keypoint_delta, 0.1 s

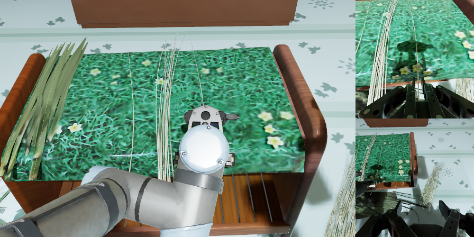R 323 418 375, 2 88 48, 100 1 -5, 88. L 34 656 525, 4 82 57, 100 1 -8, 18. Camera 662, -3 70 72, 100 5 0

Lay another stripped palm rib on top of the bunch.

R500500500495500500504500500 L501497500482500501518500499
